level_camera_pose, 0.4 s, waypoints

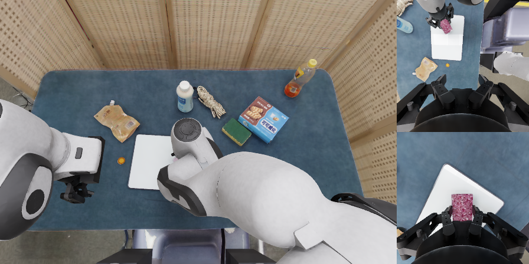R -26 825 200, -4 100 1, 50 3 -87, 52. L -259 569 95, 2 100 -3, 2 -3 -100, 85. Camera 877, 3 93 36, 100 -3 0
R494706300496600501550503413052 L435642274502600497502497400085

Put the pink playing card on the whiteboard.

R487712302500600501551501414012
